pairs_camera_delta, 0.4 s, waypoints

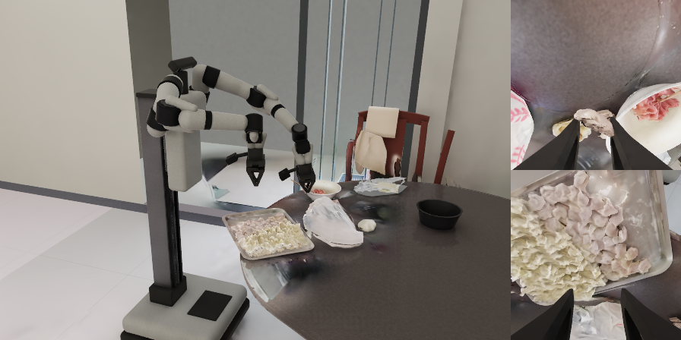R 4 42 1688, 3 94 35, 4 -35 94, 39. L 216 78 1889, 13 82 56, -10 -55 83, 25. Camera 820, 0 -94 -34

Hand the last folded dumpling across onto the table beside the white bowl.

R: position x=-2 y=+1 z=-1 rotation rx=+0.1 ry=-0.1 rz=+0.1 grip=+1 | L: position x=+15 y=+22 z=+11 rotation rx=+15.4 ry=+20.1 rz=-8.3 grip=-1
